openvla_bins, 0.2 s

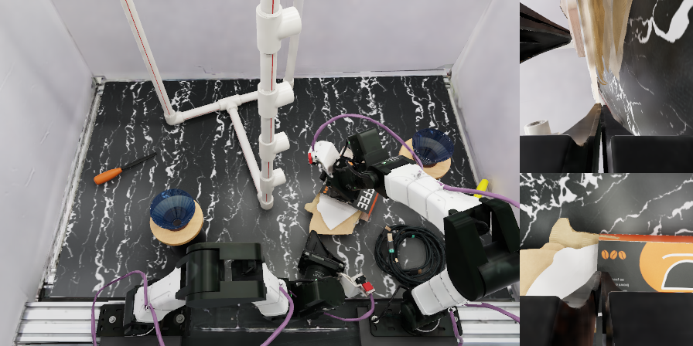R 182 49 1009, -51 16 85, 43 -80 41, 0. L 136 158 983, 37 -67 64, -10 66 74, 1. Camera 976, -2 -50 -86

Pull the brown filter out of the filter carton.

128 128 128 128 128 128 0 119 141 117 128 127 127 0
